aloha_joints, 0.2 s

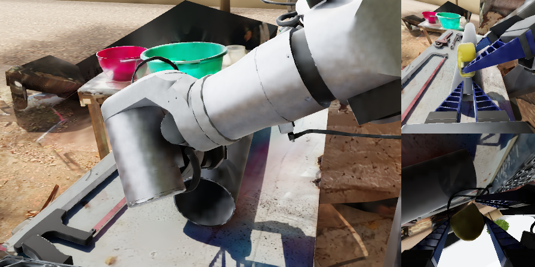R joints -108 -14 98 -103 146 -69 52, 392 179 175, 62 36 -70, -9 91 39, 79. L joints -48 74 -65 -68 -18 -67 14, 383 222 144, 9 -89 -44, -97 -18 17, 23. Camera 154 819 472, 33 -85 -41, -93 -36 0
[-0.831, 1.288, -1.143, -1.181, -0.313, -1.169, 0.248, 0.22, -1.893, -0.241, 1.713, -1.806, 2.546, -1.199, 0.910, 0.77]

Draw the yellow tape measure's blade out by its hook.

[-0.831, 1.283, -1.145, -1.197, -0.316, -1.150, 0.244, 0.21, -1.893, -0.241, 1.713, -1.806, 2.546, -1.199, 0.910, 0.38]
